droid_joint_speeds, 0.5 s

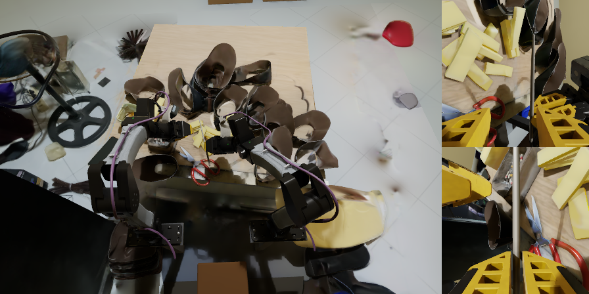R joints 26 84 48 -8 -36 29, 295 21 138, 27 79 -56, 34 -62 -71, 6. L joints -1 92 66 -41 49 -10, 343 95 162, 24 -77 -60, -15 -64 76, 38. Camera -145 -29 963, 47 0 -88, -4 -100 -2

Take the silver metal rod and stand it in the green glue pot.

[0.00, 0.00, 0.00, 0.01, 0.00, 0.01, 1.00, 0.00, -0.12, -0.14, 0.18, 0.02, -0.24, 0.59]
